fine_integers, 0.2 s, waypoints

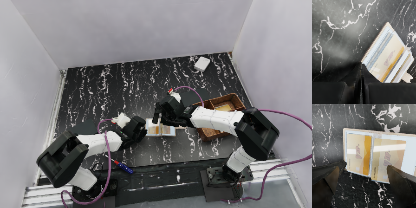R 274 -24 74, 54 33 -77, -3 -91 -42, 78. L 252 69 18, 63 -18 -76, 49 -67 56, 0. Camera -143 26 891, 54 -4 -84, -10 -99 -2
27418,-2440,7425,-26219,2084,-7635,7844,25170,6878,1795,24191,9661,7630,0

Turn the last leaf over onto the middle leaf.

27014,-4277,5293,-27509,1637,-7860,7812,24974,7257,1009,24510,9690,7595,0
